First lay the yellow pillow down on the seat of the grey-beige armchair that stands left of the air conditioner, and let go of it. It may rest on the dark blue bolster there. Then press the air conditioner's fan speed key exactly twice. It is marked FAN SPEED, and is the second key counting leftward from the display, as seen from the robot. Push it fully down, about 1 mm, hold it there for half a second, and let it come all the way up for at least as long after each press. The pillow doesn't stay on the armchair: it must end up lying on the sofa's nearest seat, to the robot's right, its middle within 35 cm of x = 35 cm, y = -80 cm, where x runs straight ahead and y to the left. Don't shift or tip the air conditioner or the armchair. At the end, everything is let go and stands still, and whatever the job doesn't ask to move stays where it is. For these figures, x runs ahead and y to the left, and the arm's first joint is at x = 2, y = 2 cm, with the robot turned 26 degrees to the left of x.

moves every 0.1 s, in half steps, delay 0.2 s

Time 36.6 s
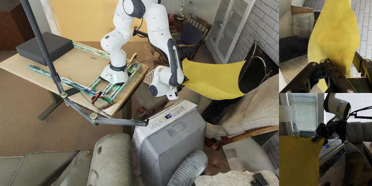C546 R583703475572536559526407525036e502576482

R538350354503514510490
R534348355501514510490
R531348354501516510490
R527348353501518512490
R523348352501518512490
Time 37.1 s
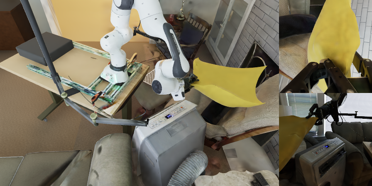C546 R588680447576541551533409524036e492570485

R514350353501520512490
R509354354501522512490
R501366365503522510490
R496376374502522508490
R492392392504520505490
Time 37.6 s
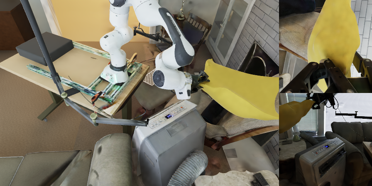C546 R589656419579547539542412520036e487568485

R490402405504518505490
R490416422504516505490
R492426434503514503490
R499444459503508503490
R506458477
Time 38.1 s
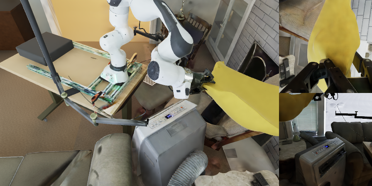C546 R584641400582550528548413514036e484568484

R512468490
R515470496
R515472496
R514474498
R513482501
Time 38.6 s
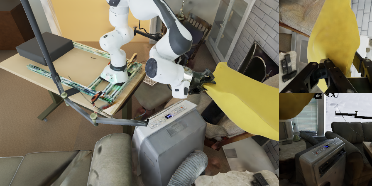C546 R583638396582551525549414513036e484568484

R507492502
hold
R500506500
R499506498
R499504498
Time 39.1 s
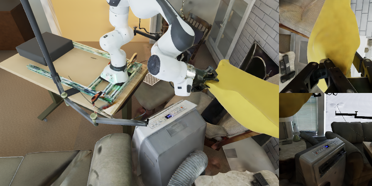C546 R585634396582550526549414512036e484568484

hold
hold
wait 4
R488490487501504498490
R478482473501506498490
R461468451501512498490
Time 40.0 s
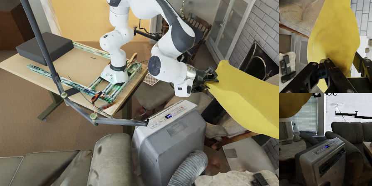C546 R585635396582551526549414512036e484568483

R448454434501516498490
R427440412503524497490
R415430399503528497490
R398420388503532497490
R388414384503536497490
